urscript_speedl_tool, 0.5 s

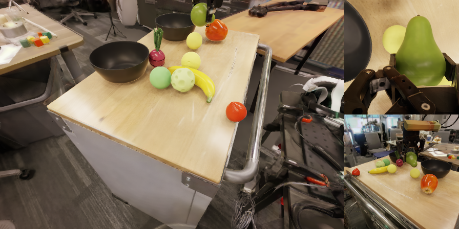R 94 182 598, 0 100 2, 57 1 -82, 62. Camera 300, 0 73 68, 100 0 0

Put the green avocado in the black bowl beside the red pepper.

speedl(in_tool([0.002, -0.120, 0.000, 0.00, 0.00, 0.27]), a=5)
rq_move(190)
